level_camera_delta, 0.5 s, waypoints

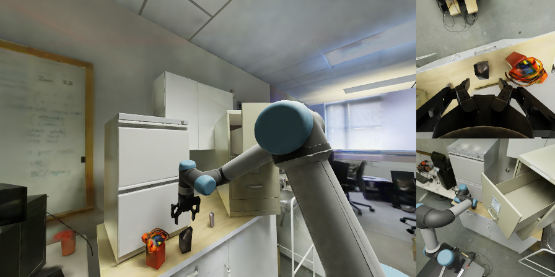R -123 382 723, -9 97 21, -92 0 -39, 72. Camera 543, 0 -3 100, 100 2 0

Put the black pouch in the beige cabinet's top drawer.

R492577527502492500499
